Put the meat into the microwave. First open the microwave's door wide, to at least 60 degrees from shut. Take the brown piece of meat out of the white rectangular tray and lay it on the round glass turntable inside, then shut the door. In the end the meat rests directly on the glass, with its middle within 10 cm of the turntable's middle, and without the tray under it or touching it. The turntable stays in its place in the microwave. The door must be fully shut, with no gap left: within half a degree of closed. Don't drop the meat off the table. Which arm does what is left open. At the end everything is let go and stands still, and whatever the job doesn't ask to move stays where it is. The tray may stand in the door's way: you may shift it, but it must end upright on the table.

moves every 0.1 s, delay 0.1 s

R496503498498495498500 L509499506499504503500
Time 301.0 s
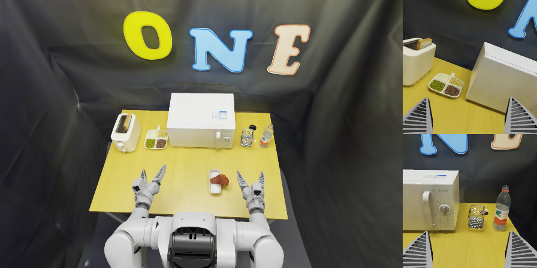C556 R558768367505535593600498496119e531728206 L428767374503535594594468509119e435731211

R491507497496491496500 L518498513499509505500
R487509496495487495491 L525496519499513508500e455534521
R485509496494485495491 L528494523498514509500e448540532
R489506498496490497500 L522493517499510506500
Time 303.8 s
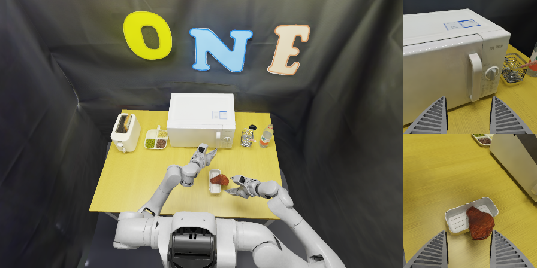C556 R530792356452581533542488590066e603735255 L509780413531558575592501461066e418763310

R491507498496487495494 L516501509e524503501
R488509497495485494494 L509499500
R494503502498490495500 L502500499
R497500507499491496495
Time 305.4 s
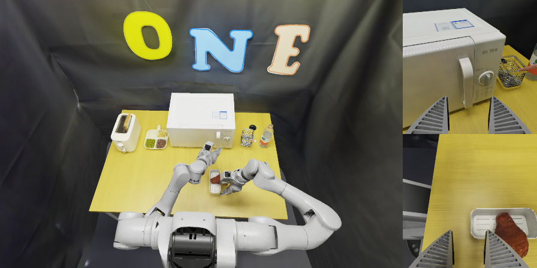C556 R521800353458591501503501600050e609730290 L513780415531558576592501462066e429765309

hold
hold
hold
hold
hold
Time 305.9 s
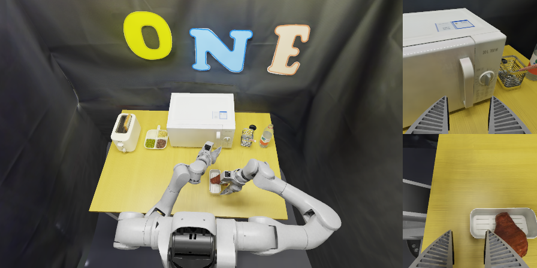C556 R521800353458591501503500600050e609730291 L513780415531558576592501462066e429765309

hold
R496512500500500500494 L504507510500500500492
R492523501500499500494 L507513519500500500492
R488528503501500501489 L509515526501500500486
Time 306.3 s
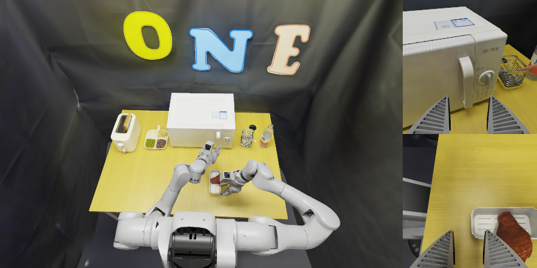C556 R520806352458591499503502600044e607733290 L514783418531558575592501462057e428764311

R485529505501500501492 L509516529501500500490
R488522501 L506512523
R488515504501500501496 L505509519500499500495
R489518504502500501495 L506510518500500500495
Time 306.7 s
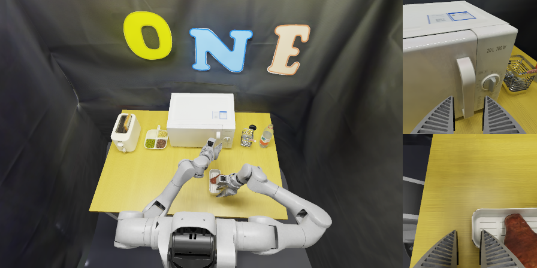C556 R516816353458591500503501600034e604739290 L517790427530558575593501462045e427761317

R490515502501499501489 L506507515501500500494
R492511501500499500492 L504505512
R494506501500500500489 L503503508500500500491
R496503502501500501493e501498502 L502502506500500500492
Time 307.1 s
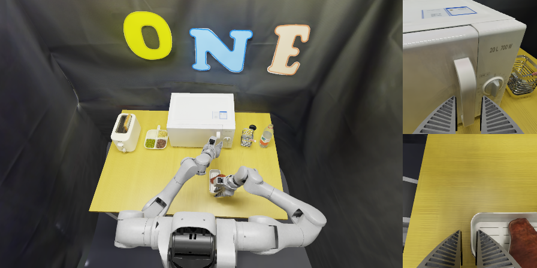C556 R512821353458591500502501600018e602742291 L519793431530558576593501462035e428760320

R500501502501500500482e503495502 L502500503
R502498502500500500485 L501499502
R507494497 L502498501
R512493492 L502498501
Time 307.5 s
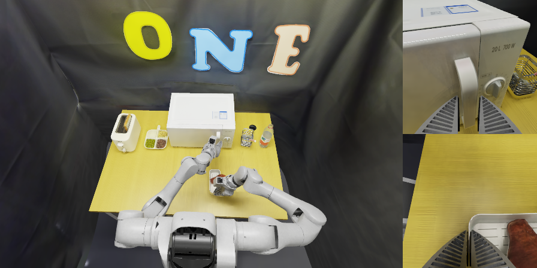C556 R513821354458591501503500600002e602741291 L519793432530558575593501462031e428760321

R515500488 L501498500501500500469
R514505487 L500497499501500500469
R508504490500499500527 L500498495500502500478
R501502493500499500527 L500498492500503500478
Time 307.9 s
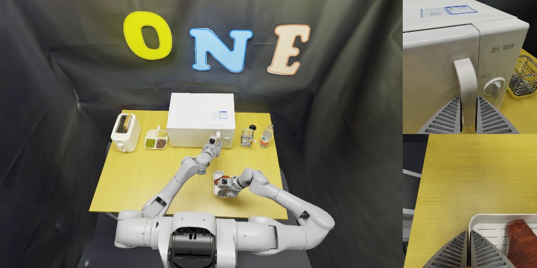C556 R519821351458591501503500600009e607735286 L519793431531558575592501461023e426760320

R503489497500500501523e502498494 L498499485500506500478
R508477499500500501508e506491494 L496498479500508499490
R512475492499501501518 L494498474500509499490
R514472495501502501516 L493499472500510499490
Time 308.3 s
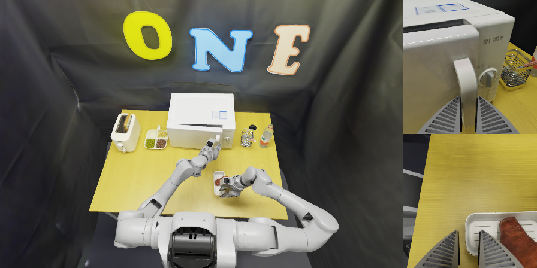C556 R522812352457590503504499600038e609731284 L518793424538558572588501452023e419760318

R514479496501502500508 L493499477501508500490
R512488495502505500514e501500477 L491499474501509500490
R511489501505508500513e495516467 L488499468500512500490e452484491
R505500488501508502507 L488499472500511500490e455482494
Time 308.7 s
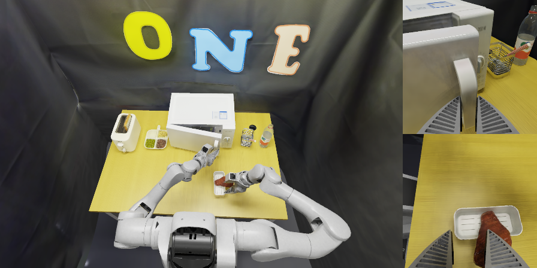C556 R529802357459590515512490599057e611726278 L514793412548558566580501440023e405757314

R504500492502508502516 L486499473500510500490
R506497500504509502515 L484499470500512499490
R505497501504508501508 L485499474500510499490
R505497502504508501516e490514476 L483499474500510500490
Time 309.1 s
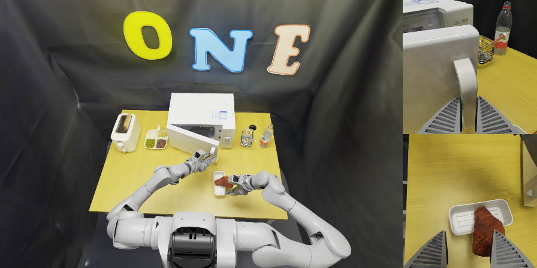C556 R531800357459588524524484596071e608732267 L508793402558558557570501428023e388748310

R507493506506510501515e489515474 L480499471500512500490
R504494505505509502508 L482500475500510500490
R504496503504507502511 L480500477501510500490
R506495505504506501510 L477499474501512500490
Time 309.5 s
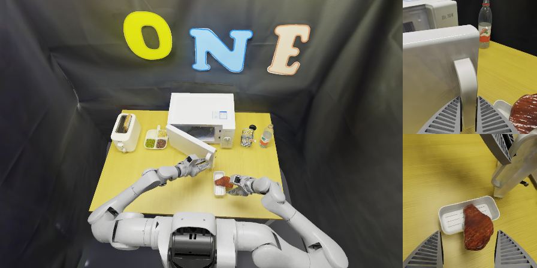C556 R534797360462585536535477591090e604736259 L501793391567558547558500418023e375736304

R504496503503505501506 L479500477500510501490
R502498501502503500500 L478500479500510501490
L475499478501512500490
L477500481501510500490
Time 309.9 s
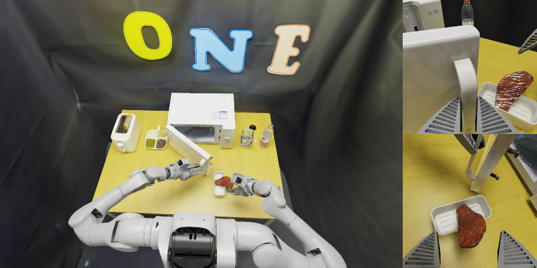C556 R535796361463584540539474588095e603737255 L491793382573558535543500410023e366722299

L476501482500510500490
L472500480500512500490e494481483
L475500483501510500490e497494482
L476501484500509499490
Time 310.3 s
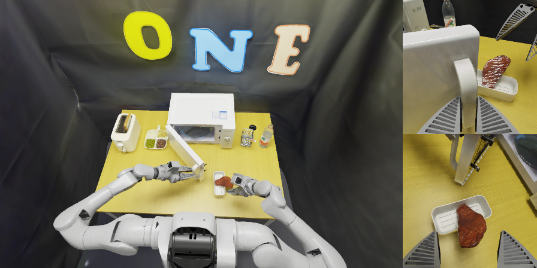C556 R535796361463584540539475588095e603737255 L481793375577559524530500405023e362712295

L472500484500512499490
L475500487500510499490e500505490
L473499489500510500490e501515489
L473499490500510499490
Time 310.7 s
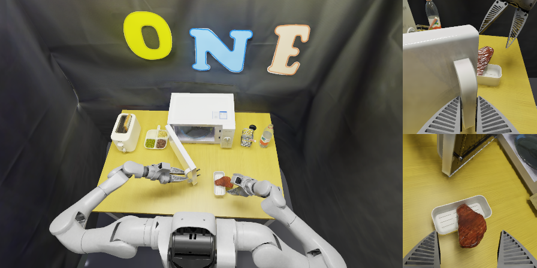C556 R535796361463584540539474588095e603737255 L469793369580558511513501401023e361710291

L475499492500509499490
L486499496500505499490
L488499498500504500490e501507500
L487499497500505500490e501507501
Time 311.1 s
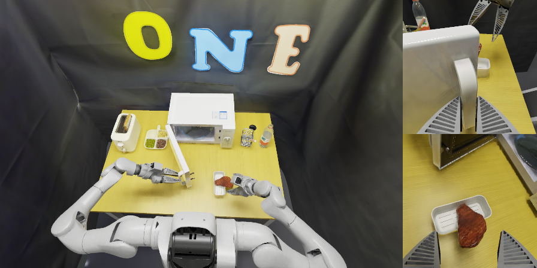C556 R535796361463584540539474588095e603737255 L461792367582558502503500400023e362713291

L487499498501505499490
Re503495501 L489499499501504499490
Re503495501 L492499500500503500490
R499501498 L493499500500502500490
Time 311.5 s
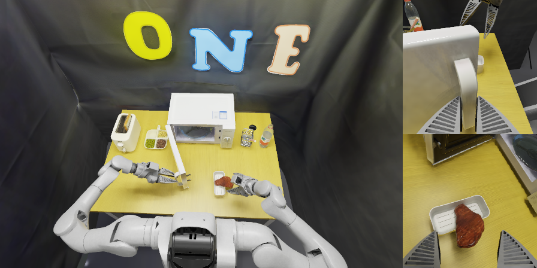C556 R536796361464584541540474588095e603737255 L457792366582557498497500400023e362714291

L493499500501502500490
L494499500501502500490e499493506
L494499500500502500490e499492507
L493499500500502500490
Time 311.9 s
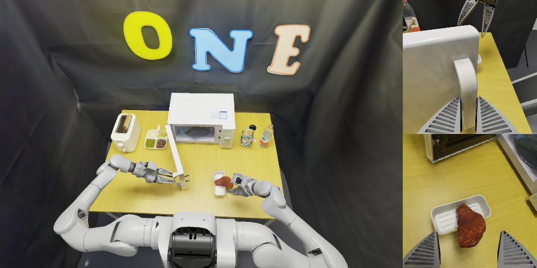C556 R535796361464584541539474588095e603736255 L454792365582557495494500400023e362713293

L496499501
hold
hold
hold
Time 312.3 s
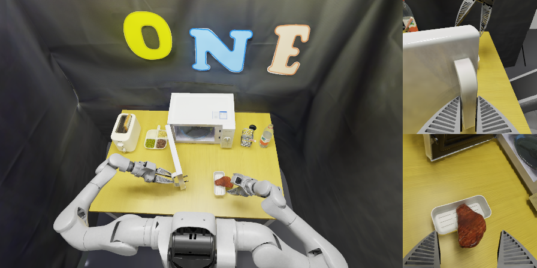C556 R535796361464584541539474588095e603736256 L453792365582557494493500400023e362712294

R495510505
R491519510501501501500
R489523517
R488525519
R493512517
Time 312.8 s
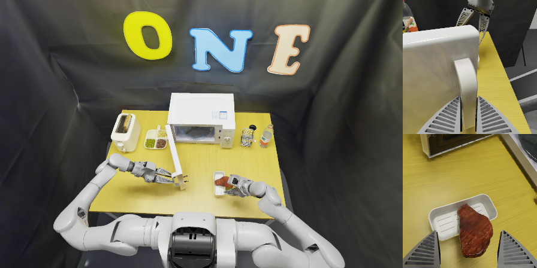C556 R531807364463584540541476588095e603739259 L453792365582557494492500400023e362712294

R496508515
R495514512
R496511511
R497505511
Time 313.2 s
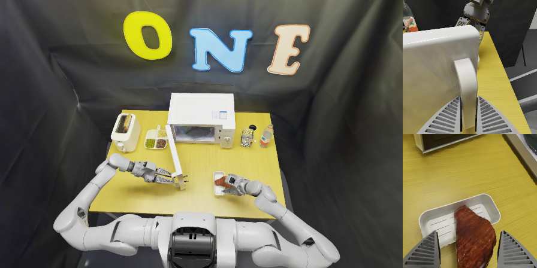C556 R529813368463584541541475588095e602741263 L453792365582557494492500400023e362712294

R497503508
R498501506
R498500504502500500460
R498499503502500500460
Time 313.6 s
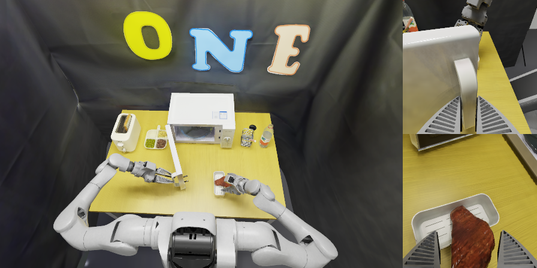C556 R529814370464583542541474587076e601742264 L453792365582557494492500400023e362712294

R498499501500500501460
R498500499500500501468
R498500499500500500468
R498500499500499500468
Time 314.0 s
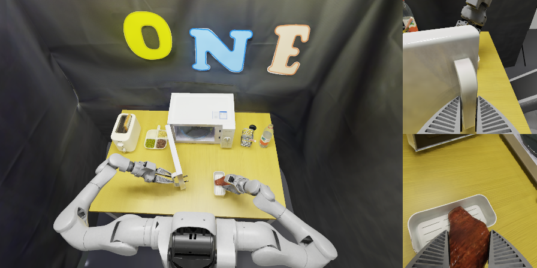C556 R529814370463583542541474587063e601742264 L453792365582557494492500400023e362712294

R501485498
R503471497
R503466491
R504464489
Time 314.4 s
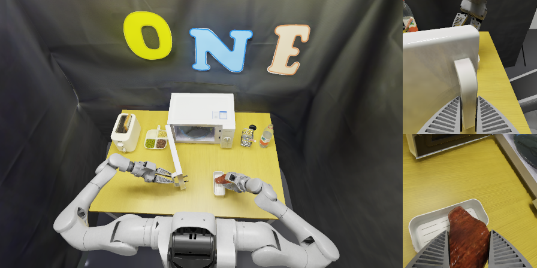C556 R530805371463582543541472587063e602741264 L453792365582557494492500400023e362712294

R502480491
R500497494
R499502496
R500501497
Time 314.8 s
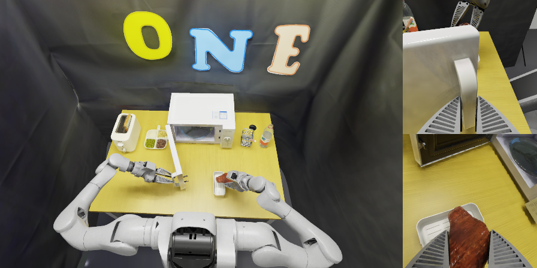C556 R530797369463582543541473587063e603739265 L453792365582557494492500400023e362712294

R500501498
R499501498
hold
hold
hold
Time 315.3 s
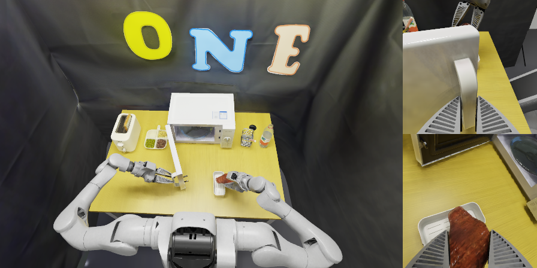C556 R530798368463583542541473587063e602741264 L453792365582557494492500400023e362712294

hold
R492501511502505504490
R484502522504509509490
R481500531506511511490
R480500534506512512490
R485497527505509509490
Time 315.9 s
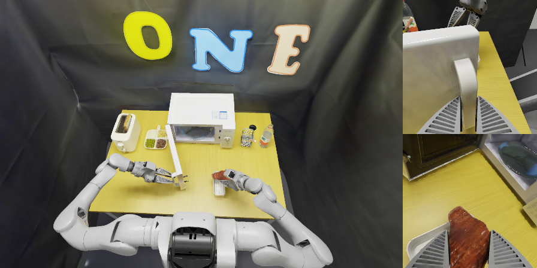C556 R524800375459576550553475581063e596748263 L453792365582557494492500400023e362712294

R486497527505509508490
R482499531506511510490
R486498526505508509490
R486498526505509509490
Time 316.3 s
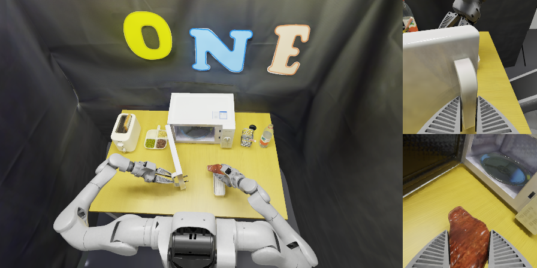C556 R517800385458567560566478572063e585757261 L453792365582557494492500400023e362712294

R483500531506511510490
R485499525505508508490
R486498526505509508490
R483499530505511510490
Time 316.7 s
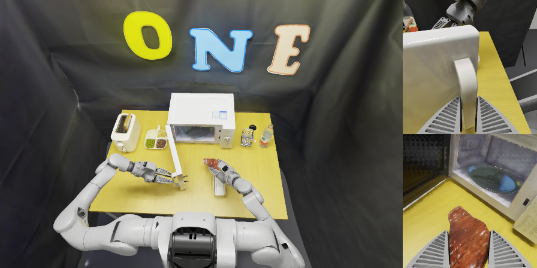C556 R511801396459557571578482560063e572763259 L453792365582557494492500400023e362712294

R486499524504509509490
R488499526505508508490
R484500531505510509490
R484500531504509509490
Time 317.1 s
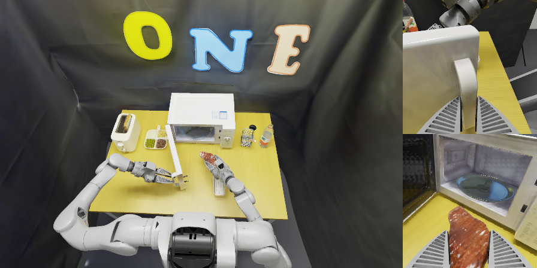C556 R504802407462548579587489549063e560767260 L453792365582557494492500400023e362712294

R486498532504508507490
R486499535505509506490
R485499536505509507490
R491498525503505505490
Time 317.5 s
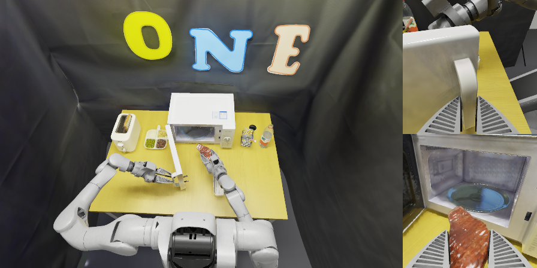C556 R498803419467540586592496538063e548770264 L453792365582557494492500400023e362712294

R492498526502504503490
R489499532502505503490
R487498537503506504490
R492496526503504503490
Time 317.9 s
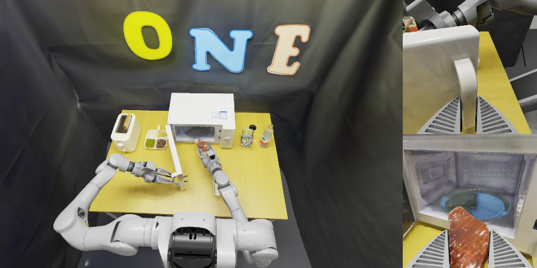C556 R495804428470537588594499533063e541770271 L453792365582557494492500400023e362712294

R493497526502503501490
R493500533501503500490
R490498538501503501490
R494495527
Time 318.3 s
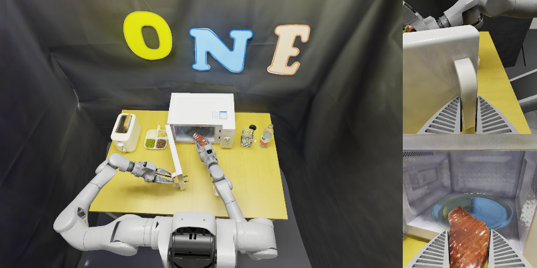C556 R491806442473536589596501528063e534769282 L453792365582557494492500400023e362712294

R493496527502502500490
R493499533
R491498538501502500490
R494495527
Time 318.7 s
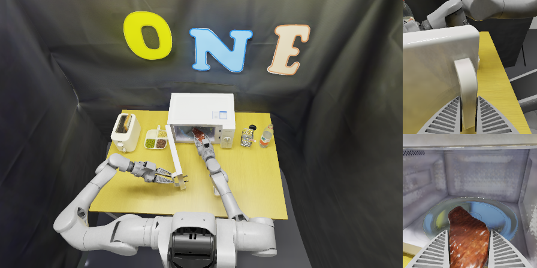C556 R488807453475535590596501527062e530767293 L453792365582557494492500400023e362712294

R494495527501502500490
R494499533501503500490
R492497538501503500490
R494501530
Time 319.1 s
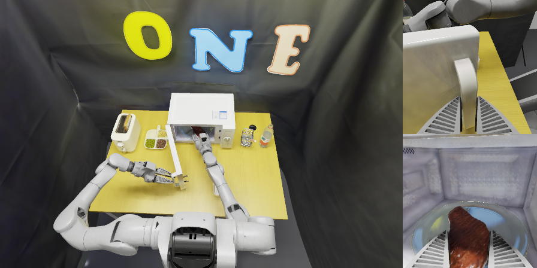C556 R485808464477536591597501524062e525762304 L453792365582557494492500400023e362712294

R496507522
R500511513
R501509507
R501504504501501500527
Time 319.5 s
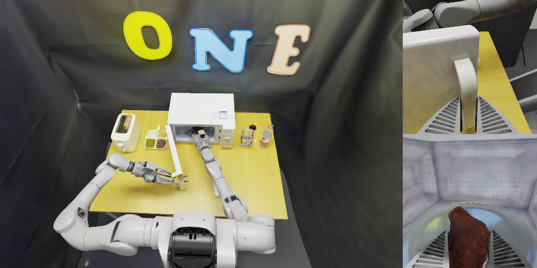C556 R484812470478535591597501523062e523758311 L453792365582557494492500400023e362712294

R501499502501501500527
R502497502501501500522
R502498502
R502498501
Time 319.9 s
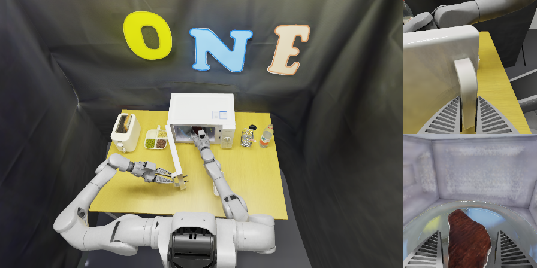C556 R484812470478535591597501523086e522758312 L453792365582557494492500400023e362712294

R502499501
R502499501
R504497487
R508495474
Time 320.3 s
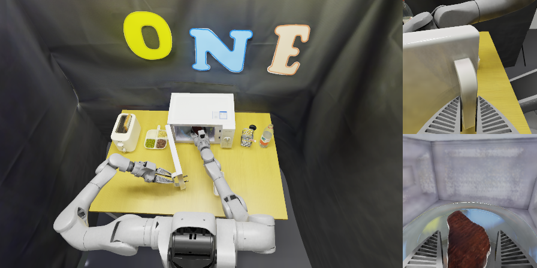C556 R484809470478533592597501523086e523759309 L453792365582557494492500400023e362712294

R510501463499500499505e519521462
R510503460498500499505e519519461
R511503461
R506505474
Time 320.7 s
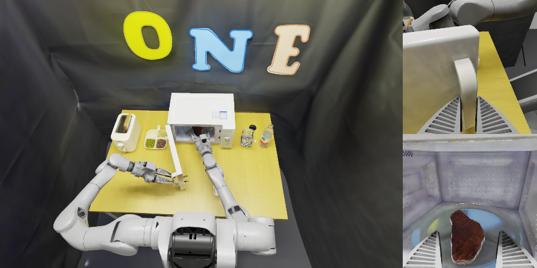C556 R488806456479533592598500522090e528765297 L453792365582557494492500400023e362712294

R507505474
R509500468
R512501461
R508504474
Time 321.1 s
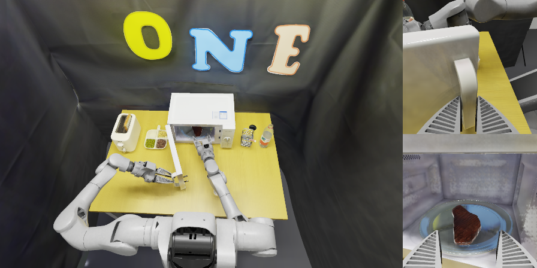C556 R491804446479533592597501522090e532768286 L453792365582557494492500400023e362712294

R510504476
R516500471
R519501465
R511505476
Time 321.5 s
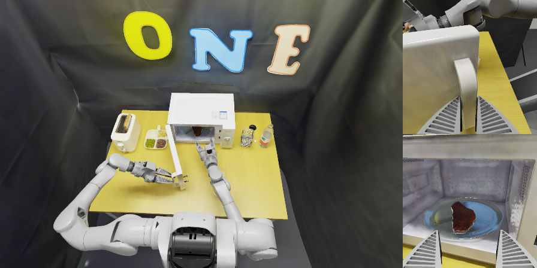C556 R497802436480533592598500522090e535770276 L453792365582557494492500400023e362712294

R512505477498501500505
R519502474498501500505
R523503469
R513505478
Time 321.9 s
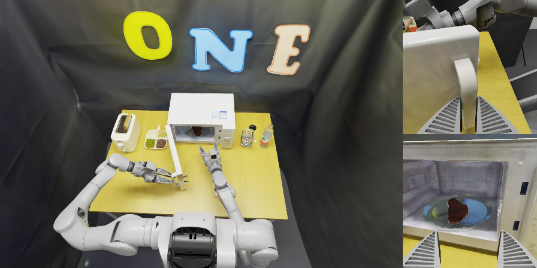C556 R505801427481534592598500520094e539770266 L453792365582557494492500400023e362712294

R513505479498500500500
R521502475
R525502471498501500500
R512504480e504495480
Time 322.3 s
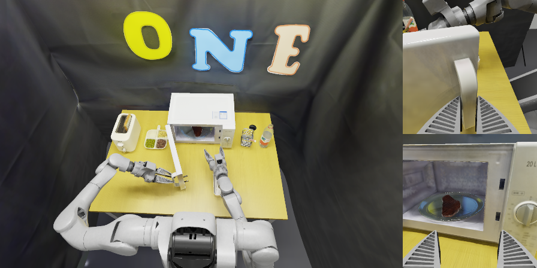C556 R513800419483534592598500519094e544768257 L453792365582557494492500400023e362712294

R512504479
R521502475
R525501471498501500500
R512502480
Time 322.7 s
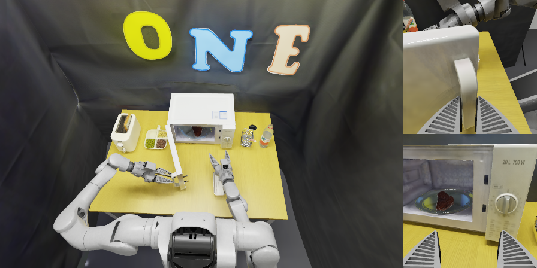C556 R521800411484535592598500517094e547766249 L453792365582557494493500400023e362712294

R511502480
R520500476
R524500472499500500500
R511502480
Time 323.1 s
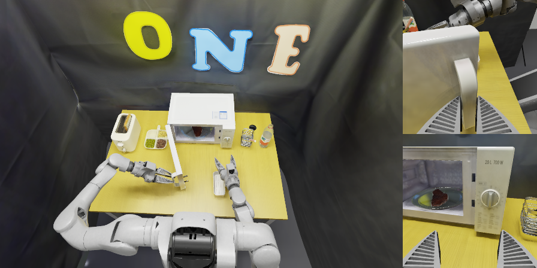C556 R529799403485536592599499516094e550762240 L453792365582557494493500400023e362712294

R510498481498500501500
R518492478
R522492473499501500500
R521480473
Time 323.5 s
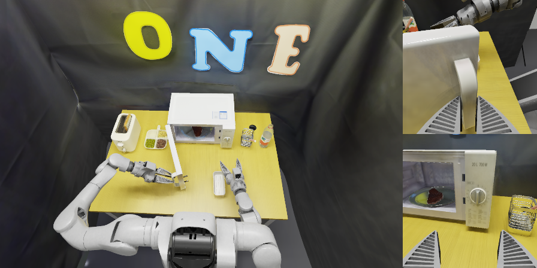C556 R536797397486536592599500515094e553758233 L453792365582557494493500400023e362712294

R521465475499501501500
R516462480
R511464483
R504481489
